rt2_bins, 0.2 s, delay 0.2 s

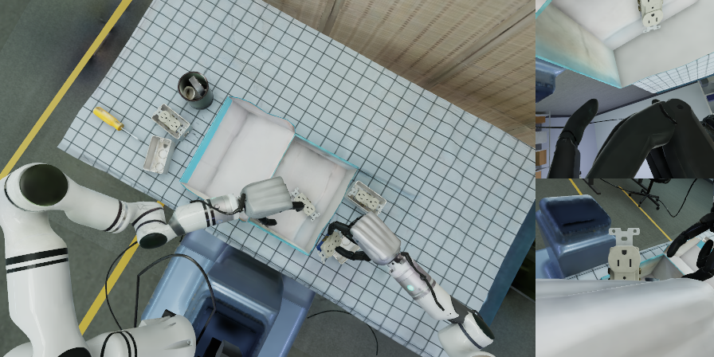R 325 -126 191, -60 60 -53, 58 78 23, 32, tips -19 92 118, -36 120 140, -31 78 85, -43 79 67, -60 77 59. L 326 2 167, -31 -68 -67, 80 -56 19, 56, tips 13 86 129, 30 132 147, 30 81 88, 41 81 70, 55 84 57. Camera 346 61 905, 6 3 -100, 45 -90 0

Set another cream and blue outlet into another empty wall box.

0 132 109 113 95 97 139 255 128 128 128 128 128 128 128 128 128 128 128 128 128 128 128 147 122 99 154 132 141 111 128 128 128 128 128 128 128 128 128 128 128 128 128 128 128
